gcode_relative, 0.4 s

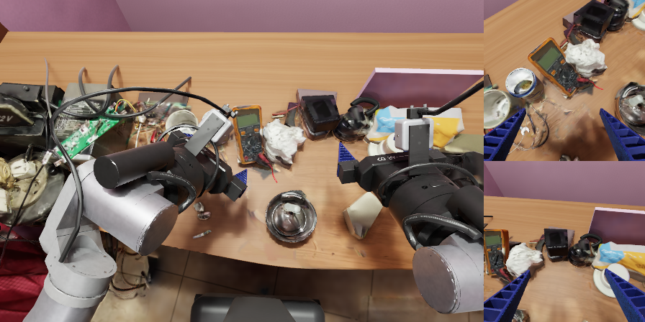R 346 -211 191, 81 14 -56, 16 -99 -1, 103. L 331 64 146, 53 -37 -76, -62 -78 -5, 103. Camera 133 4 703, 32 4 -95, 3 -100 -3

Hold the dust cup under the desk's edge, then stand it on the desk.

T2 G91 G1 X-87.2 Y-109.1 Z-40.5 A0.1 B-4.5 C-24.4 S103.4
